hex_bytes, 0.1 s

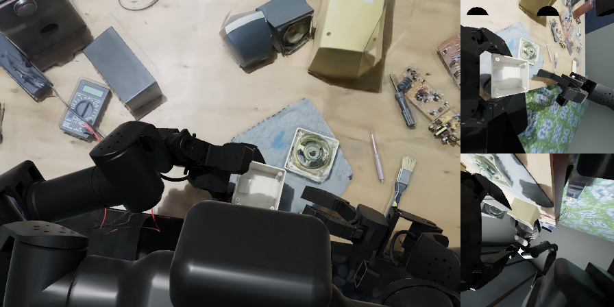R 124 953 77, -92 -3 38, -13 -91 -39, 108. L 55 1024 102, 62 77 -17, -24 -3 -97, 93. Camera 1103, 0 99 17, 100 0 0

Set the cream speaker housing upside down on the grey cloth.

8008008008008008000017F37F981480080080066B
